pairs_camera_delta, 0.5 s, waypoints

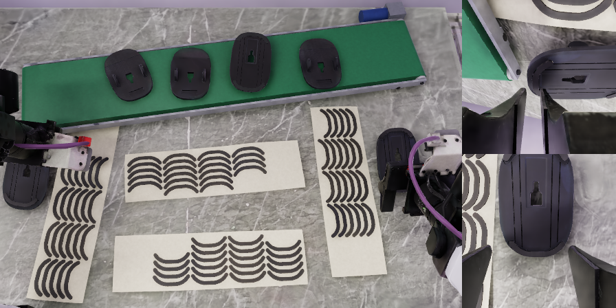R 331 55 876, -9 -50 86, 100 -7 6, 86. L -383 -16 864, 1 11 99, -12 99 -11, 16. Camera 863, 2 -39 -92

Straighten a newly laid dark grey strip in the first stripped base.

R: position x=+4 y=-3 z=+0 rotation rx=+1.6 ry=+1.4 rz=-0.1 grip=+1 | L: position x=-1 y=+0 z=-2 rotation rx=+0.2 ry=-0.1 rz=-0.9 grip=+1
